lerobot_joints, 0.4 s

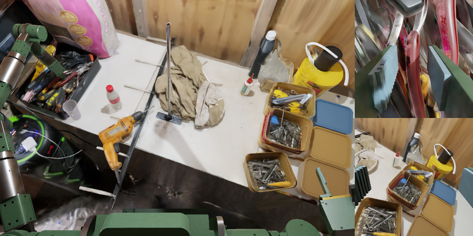R joints 152 22 -53 -131 125 97 32, 181 -478 417, 94 -3 -35, 9 -94 32, 86. L joints -10 67 11 -33 -105 89 31, 711 479 105, 7 -7 -99, -65 -76 0, 29. Camera 36 -49 1034, 43 -2 -90, 0 -100 2
{"right_j1.pos": 152.2, "right_j2.pos": 21.9, "right_j3.pos": -52.8, "right_j4.pos": -130.9, "right_j5.pos": 124.6, "right_j6.pos": 97.0, "right_j7.pos": 31.8, "right_grip.pos": 100, "left_j1.pos": -10.2, "left_j2.pos": 66.6, "left_j3.pos": 11.4, "left_j4.pos": -33.4, "left_j5.pos": -104.5, "left_j6.pos": 89.0, "left_j7.pos": 31.1, "left_grip.pos": 33}

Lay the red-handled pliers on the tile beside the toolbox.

{"right_j1.pos": 152.2, "right_j2.pos": 21.9, "right_j3.pos": -52.8, "right_j4.pos": -130.9, "right_j5.pos": 124.6, "right_j6.pos": 97.0, "right_j7.pos": 31.8, "right_grip.pos": 100, "left_j1.pos": -9.9, "left_j2.pos": 66.6, "left_j3.pos": 11.4, "left_j4.pos": -33.6, "left_j5.pos": -104.4, "left_j6.pos": 88.6, "left_j7.pos": 31.0, "left_grip.pos": 32}
